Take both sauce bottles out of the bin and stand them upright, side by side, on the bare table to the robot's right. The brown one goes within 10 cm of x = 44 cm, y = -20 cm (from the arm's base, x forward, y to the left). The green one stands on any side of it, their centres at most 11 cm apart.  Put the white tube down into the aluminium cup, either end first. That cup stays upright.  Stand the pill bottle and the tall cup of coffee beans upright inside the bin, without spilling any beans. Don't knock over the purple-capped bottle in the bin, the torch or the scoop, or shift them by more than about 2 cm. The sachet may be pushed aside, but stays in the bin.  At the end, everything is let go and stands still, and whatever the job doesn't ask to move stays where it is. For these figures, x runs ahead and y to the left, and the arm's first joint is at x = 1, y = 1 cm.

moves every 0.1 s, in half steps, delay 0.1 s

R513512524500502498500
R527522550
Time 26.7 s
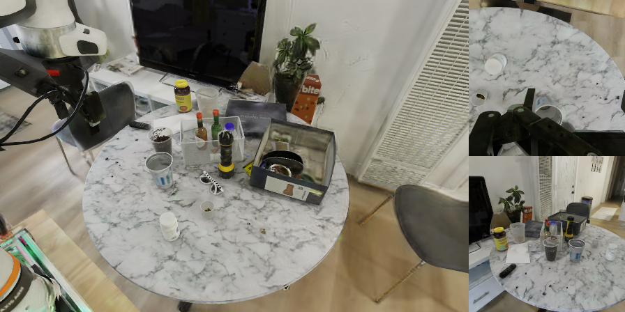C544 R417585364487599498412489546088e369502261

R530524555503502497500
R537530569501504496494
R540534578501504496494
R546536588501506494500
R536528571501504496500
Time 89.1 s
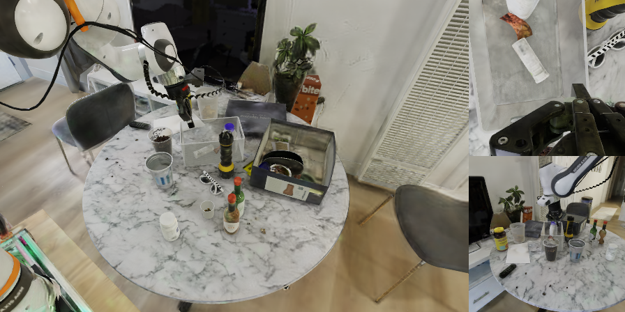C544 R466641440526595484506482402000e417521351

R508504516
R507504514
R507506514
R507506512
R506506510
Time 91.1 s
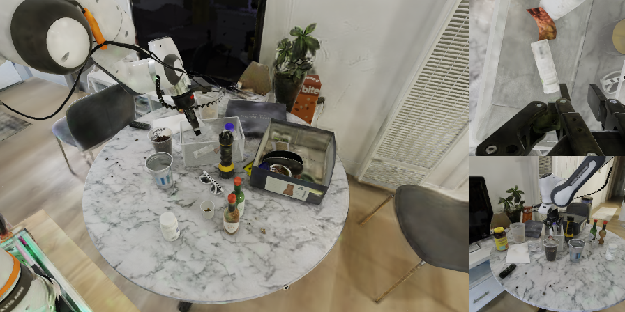C544 R470653446527596489536480409027e421528356

R513528522500468506507
R512524519501474504500
R510524517501476504507
R510522517501478504507
R508522516501478504506
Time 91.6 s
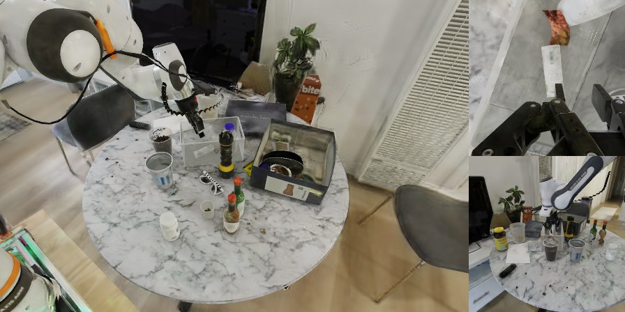C544 R472657448527596493550479416039e423532357

R509520515501480504500
R509518515501482504500
R507514512501486504500
R506508510501490504500
R502506507503492503500
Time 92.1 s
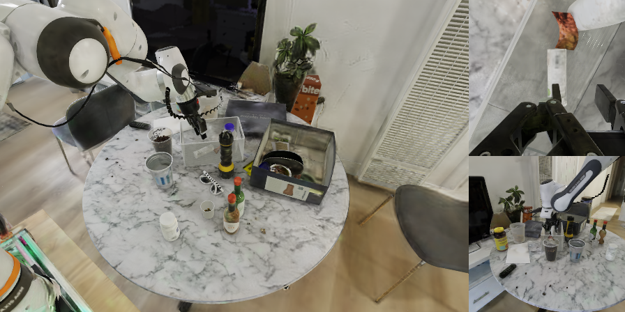C544 R473660450526596494558479421041e425534358

R502504507503494503500
R501502504503494503500
R501502504
hold
hold
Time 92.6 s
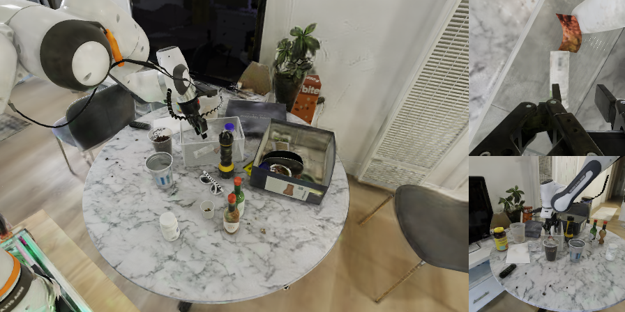C544 R473660451525597495560480422041e426535357

hold
hold
R496500499
hold
hold
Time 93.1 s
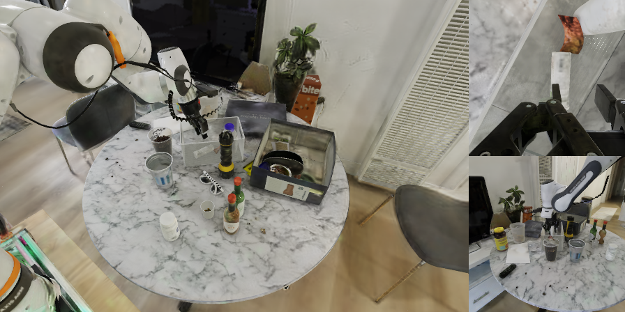C544 R473660451525597496561482423041e427535357

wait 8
R495522486496504501500
R492546475491506504500
R492566484493506504500
R494576499497504503500
R498558508
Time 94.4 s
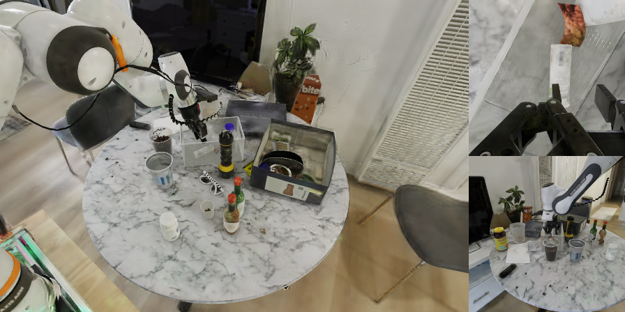C544 R472666448523597493561480423041e427537358

R504552517
R507546520
R509540521505504497500
R509538521503504497500
R508534518
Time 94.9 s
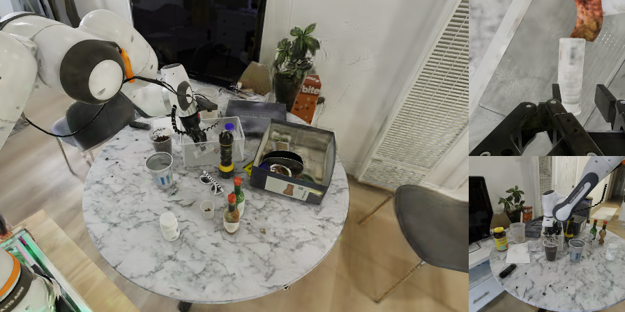C544 R471675448521597494561482423041e428542360

R508528516
R509526515
R510524511
R509524506499504498500
R509522506
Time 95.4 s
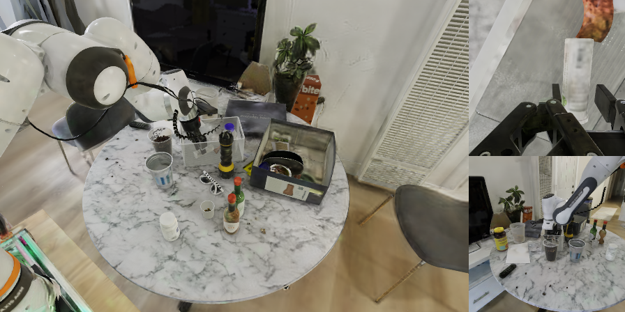C544 R471679448521597493561481423041e429546361

R508518508
R508512510
R508508510
R507504512
R507504512
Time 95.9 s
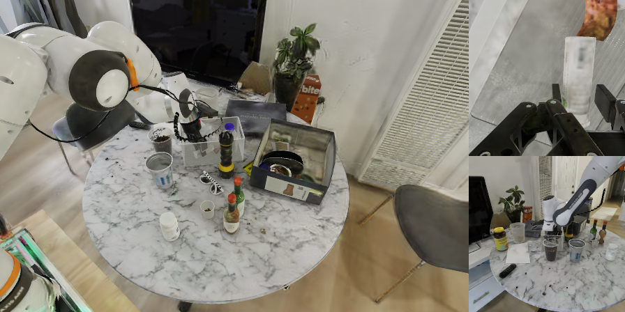C544 R471681447521597493561481423041e429547361

R506504510
R503504505
R502504500
hold
R501498496
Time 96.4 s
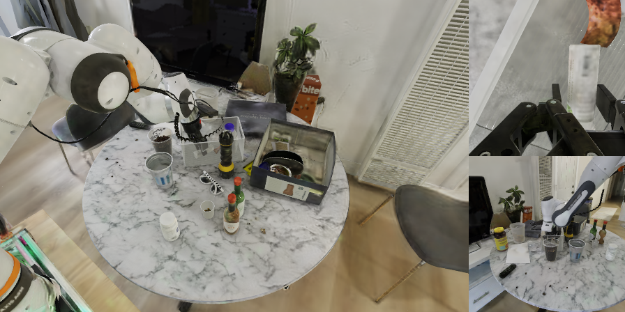C544 R472682449522597494560481422041e429549362

R501496494
R499496496
R499496496
R497498497
R497498497
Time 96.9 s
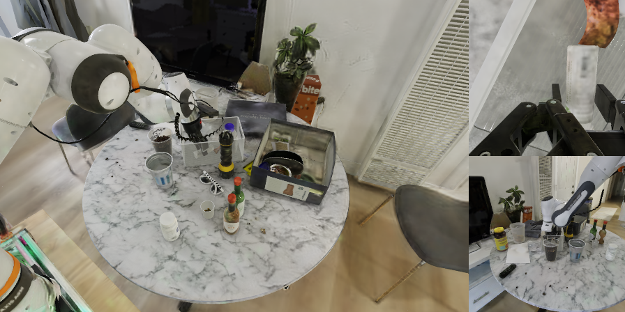C544 R472682449523597493559480422041e429549362

R499498498
R499498498
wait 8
R499498498500500500460
R499498498500500500460
R499498498500500500462
R499498498500500500471
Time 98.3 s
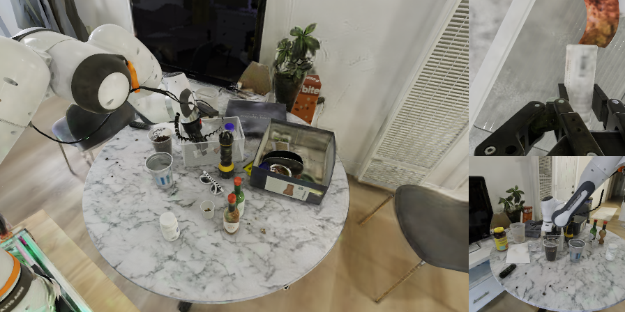C544 R472682449523597493559480422028e429549362

R499498498500500500472
R499498498500500500472
hold
hold
hold
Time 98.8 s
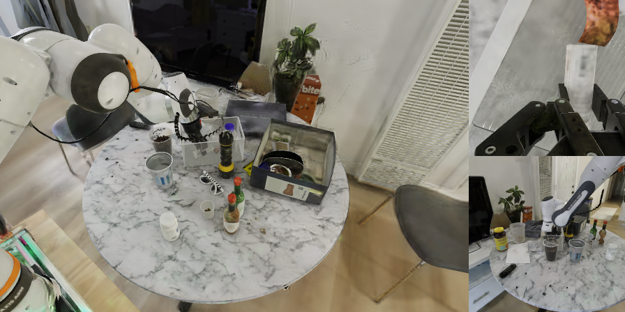C544 R472682448523597492559480422028e429549362

hold
R506486501503510497490
R515474499504520493490
R520472495502534490490
R524476487501544488490
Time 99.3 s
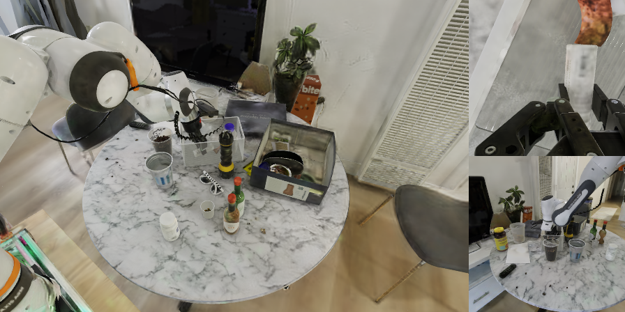C544 R473680449523597492555481418028e428548362

R524484487501550488490
R521490491501552488490
R519496497500554490490
R519500499500556492490
R520504503500556492490
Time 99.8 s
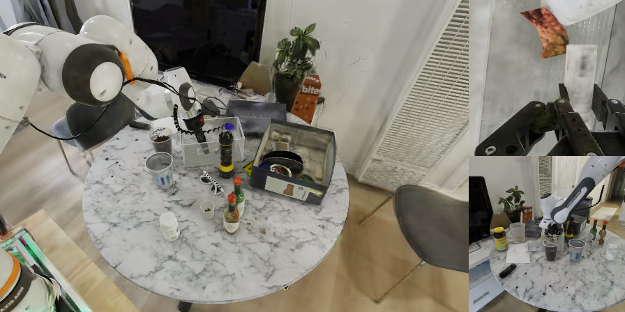C544 R477676445528595485526478406028e426546363

R521512505500556492490
R522520510500556494490
R520528511499554496490
R518540519500546498490
R518550525500538498490
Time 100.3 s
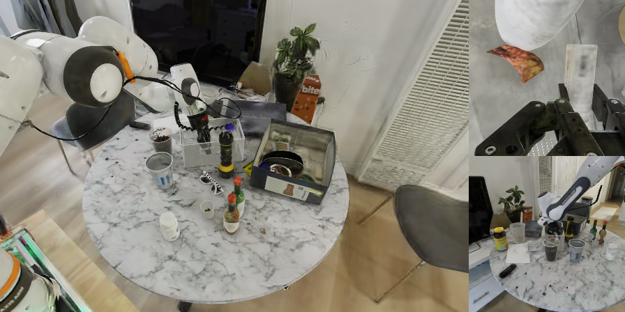C544 R481674442526593475492476403028e425550365

R512546528502524499490
R505540528502514500490
R500530527502506500490
R498520524
R497516522501502502514
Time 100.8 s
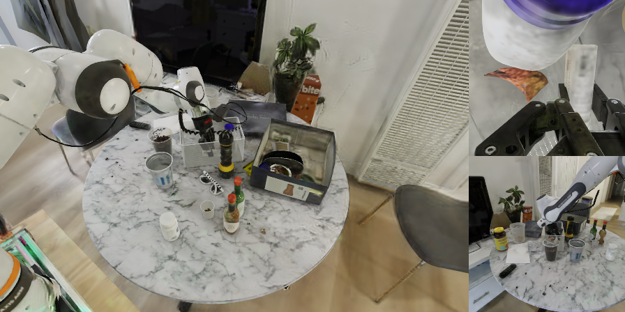C544 R483678443524593472480477405028e426557366

R495516519501502502512
R498514518502502500512
R502508517502500500505
R505500514
R506496510
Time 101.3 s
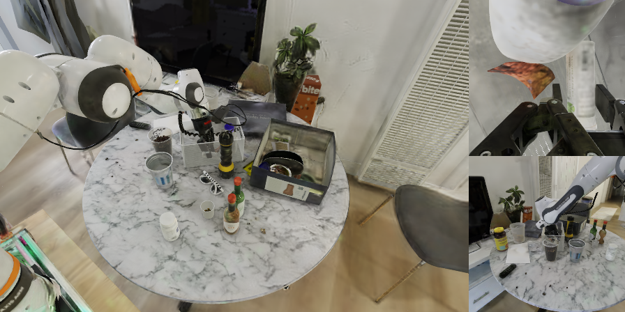C544 R482681444523593472478477405040e425560368

R507494504
R504496501
hold
R499500496
R499500496
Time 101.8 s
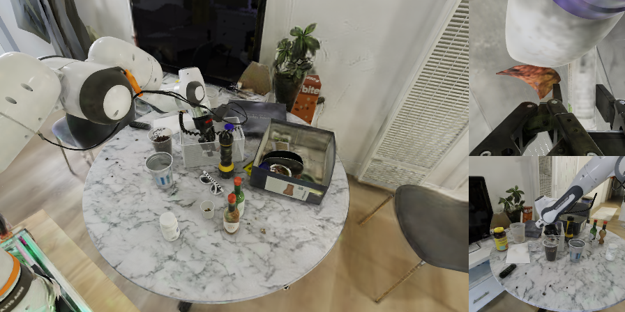C544 R483680446523593472478477405040e425562368

R491502502505498495500
R485504509511494488500
R485504509511494488500
R480498507513494483500
R476492504513496483500
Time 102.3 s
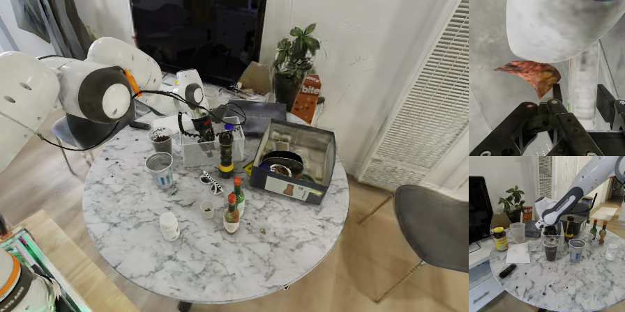C544 R482682447525594475480480404040e424561368

R470490503515496481500
R473490500512496484500
R473488491510496486500
R472488487510496486500
R473488485510496486500
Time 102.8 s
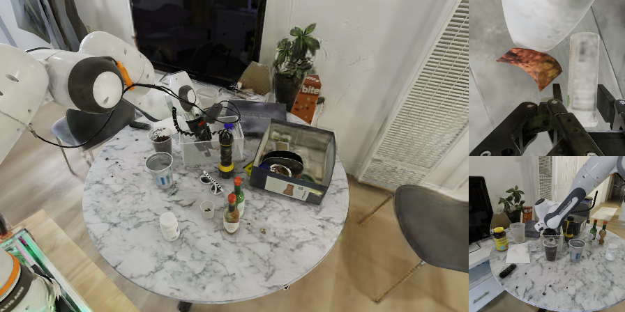C544 R480682448533592480481486403040e421557369

R477486484507498487500
R481486485506498491500
R487486486505500495500
R492486490505500495500
R494486490505500495500
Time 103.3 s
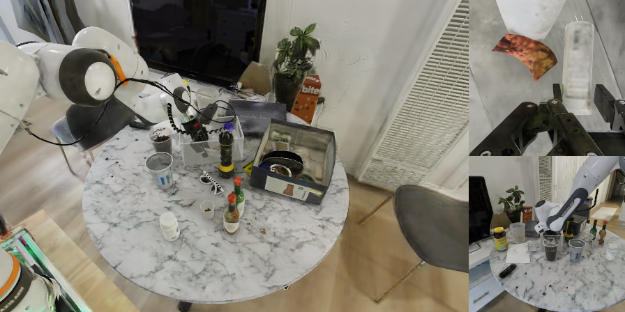C544 R477683447537591482481488403040e418554369

R494486492505498495500
R492490490
R489496485
R492504484
R495510486
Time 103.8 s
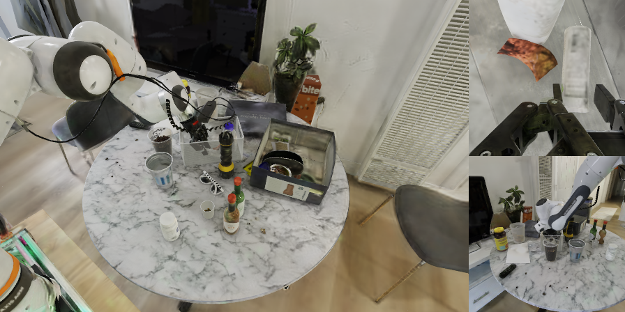C544 R477680448539591485481491402040e418550368

R500510494
R502506499
R503504505
R503502505
R503502505
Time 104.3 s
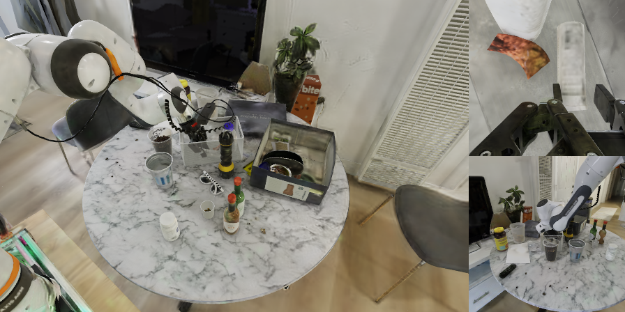C544 R476680446539591484481491402040e417550368

R503502505
R503502505
R503502505
R503502505
R503502505
R503502505
R501504504
R501504502
R500506502
R500504500
hold
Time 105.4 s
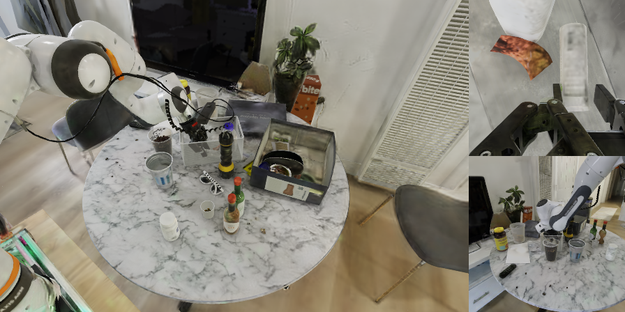C544 R477681446539591484481491402040e418550368

hold
hold
hold
hold
R499500498500500502460
R499500498498500501460
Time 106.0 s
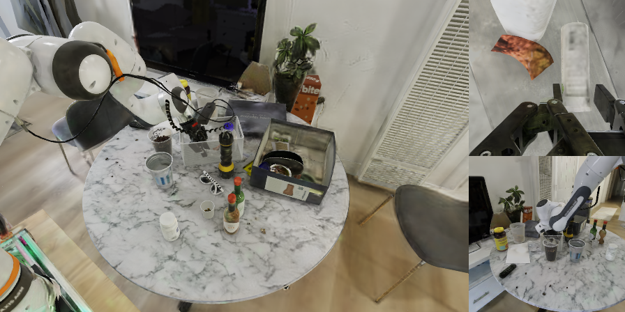C544 R477681447539591484481491402038e418550368

R499500498500500502463
R499500498500500502471
R499500498500500502472
R499500498500500502472
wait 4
R495484497496502499490
R489468493495504497490
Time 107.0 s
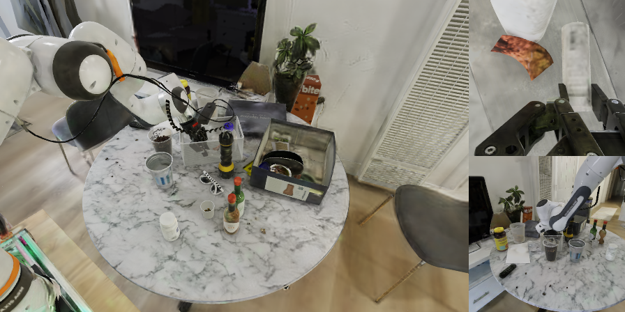C544 R477681446539591484482491402028e418550368

R486444497495502495490
R481422501
R479400503
R474386498
R469364490502500499490
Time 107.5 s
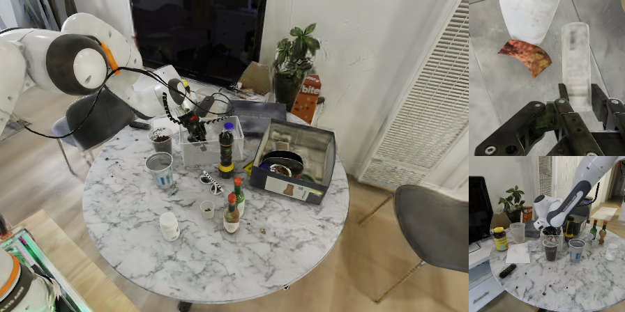C544 R476672448540590482481489403028e416546367

R466348486506500500490
R451348473507500514490
R435354461507498529490
R423378446508496543490
R423396436508494551490
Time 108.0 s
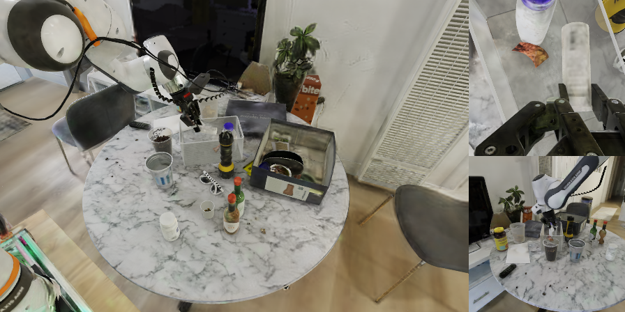C544 R469649450534593486482492402028e414530360

R424416425509494554490
R423428421509494554490
R422442415508494551490
R421452410508494551490
R440466427505496536490
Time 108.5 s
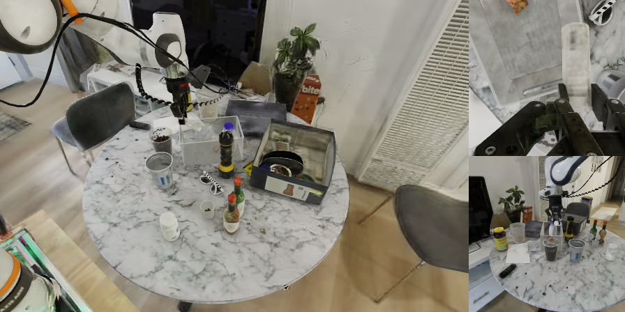C544 R457635440500600491488491401028e417516346

R443474424508496535490
R442480420507496537490
R447484429507498531490
R449484422506498532490
R448486417507498537490
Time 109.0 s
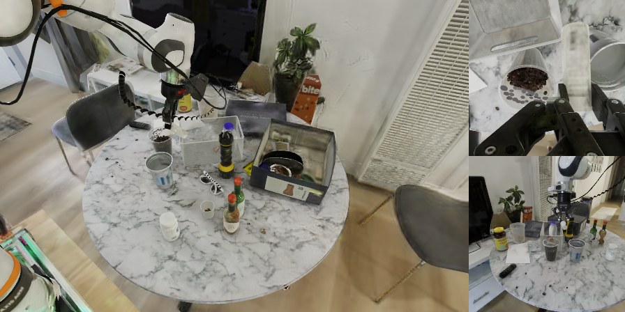C544 R447632429475597495494493400028e419510338

R454486427507498531490
R460490428507498529490
R465492434506498526490
R464494438506500526490
R470494445505500522490
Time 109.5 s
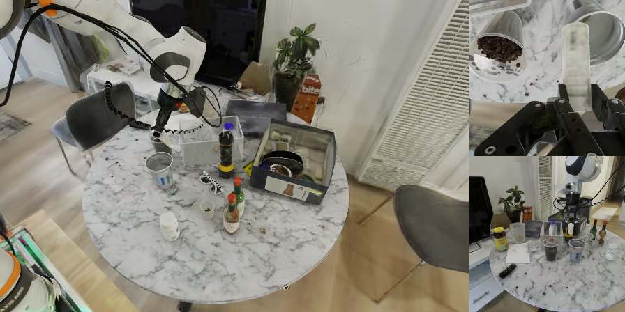C544 R439632418455589497498495400028e420507333

R479494460503502513490
R484496465504502509490
R486496472504502509490
R489496470504502509490
R491498471504502509490
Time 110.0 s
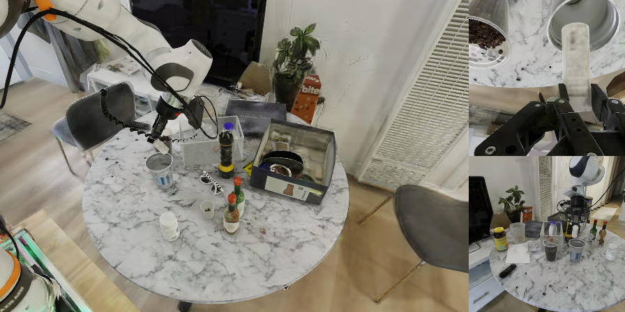C544 R435633413446584498499497400028e421507331

R493500471504504507490
R492500473504504507490
R492500475502504507490
R495498480
R498496485
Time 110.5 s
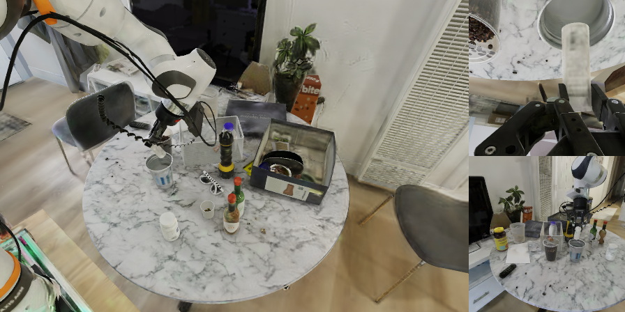C544 R434634409441581499500499400028e422507330

R499494489
R498494491
R500494492
R501494494
R501494494
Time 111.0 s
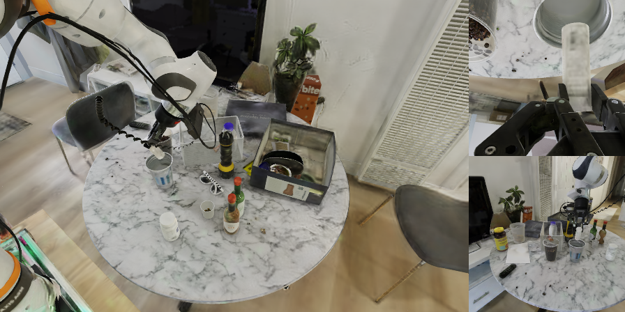C544 R433634408440580500499499400028e422507329

R502496499
R502500499
hold
R502504500
R501504502
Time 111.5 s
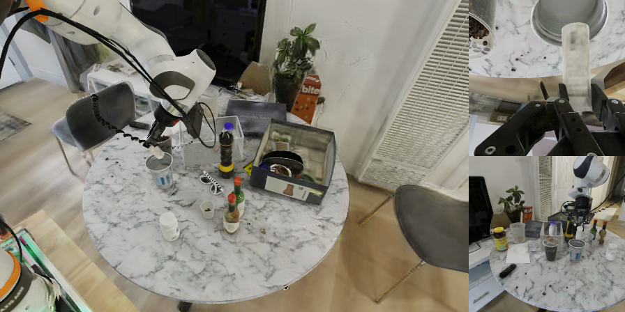C544 R433633407440580500498499400028e421506328

R503504503
R501504504
R501504504
R501504504
R501504504
R501504504
R501504504
R501502504
R499502504
R500502502
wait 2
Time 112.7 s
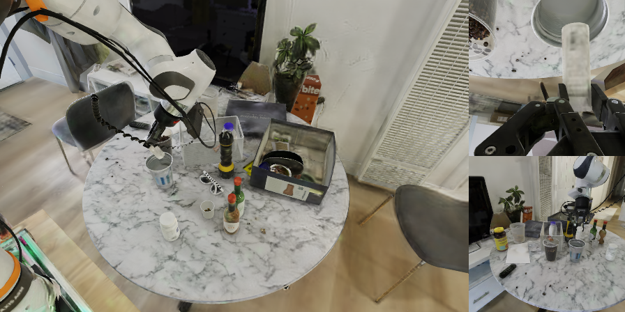C544 R433633408441580501498499400028e421506329

hold
R507530506502500499490
R512560511
R510586509
R507598506
R505576505
R504566507
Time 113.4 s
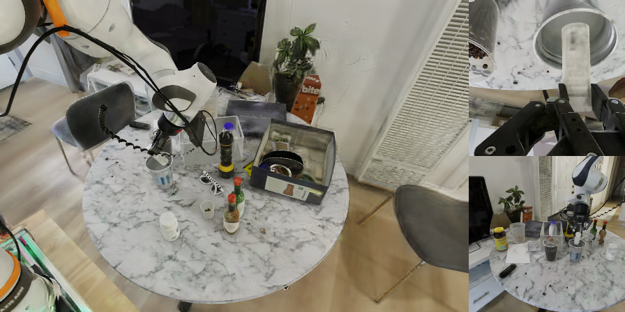C544 R435644408442581502497500400028e425510332

R508552510
R510542511
R508538510
R508534508
R506524508
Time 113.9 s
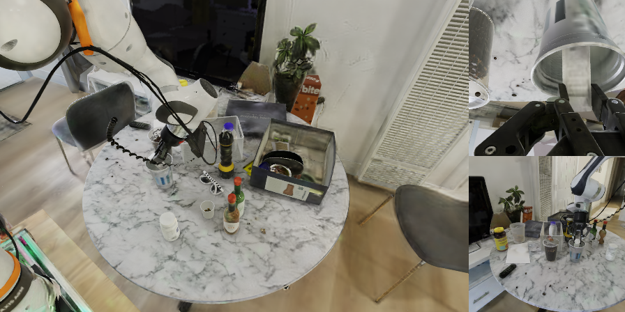C544 R435654409441581502497500400028e429515336

R507522506
R507520506
R507520506
R503520503
R500520500
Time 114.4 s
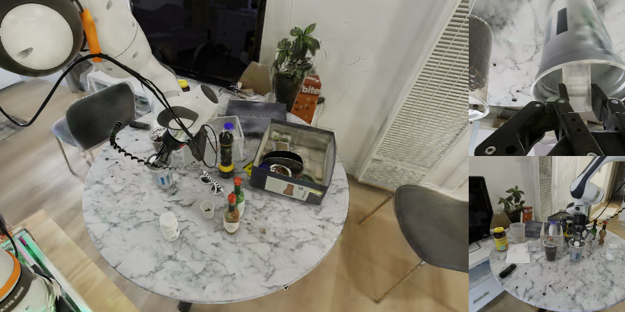C544 R435657409441581502497501400028e431517337

R499518498498496501490
R500512500
R502508500
R503504503
R503502503
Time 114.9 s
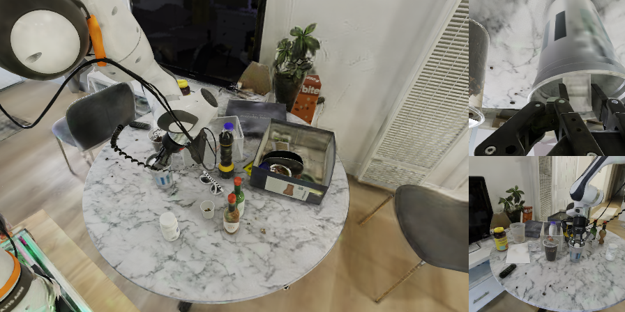C544 R434660408440580502497500400028e432518338

R505500503
R505500503
R504500501498496500514
R502502499498496500510
R499500496498498501510e509504496
R499500496e510504494
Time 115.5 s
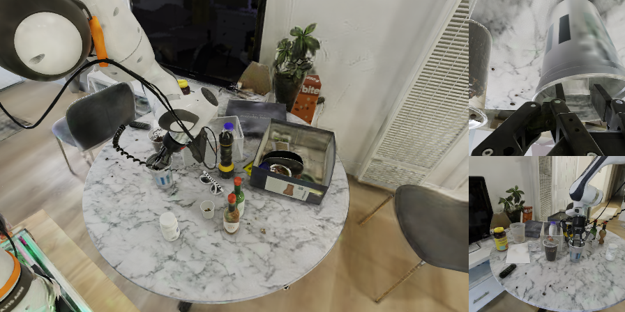C544 R435660409441581501498500400036e432519338

R497498497
R496496499
R498494500
R499494498
R500496498
